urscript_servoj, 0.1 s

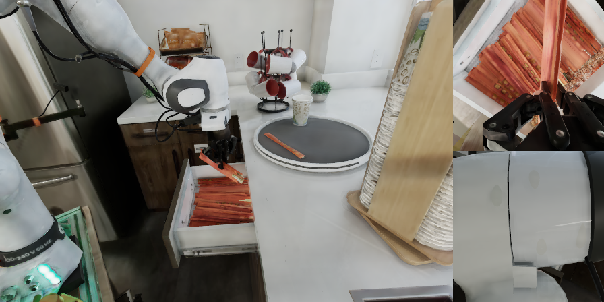R joints 14 9 -20 -132 7 144 73, 531 -60 42, 4 2 -100, 100 8 4, 15. Camera 194 -595 456, 48 72 -50, 80 -59 -8
servoj([0.2365, 0.1528, -0.3561, -2.3079, 0.1202, 2.5088, 1.2744])
rq_move(210)

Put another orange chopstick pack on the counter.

servoj([0.2031, 0.1221, -0.3918, -2.3131, 0.0990, 2.5128, 1.2515])
rq_move(255)
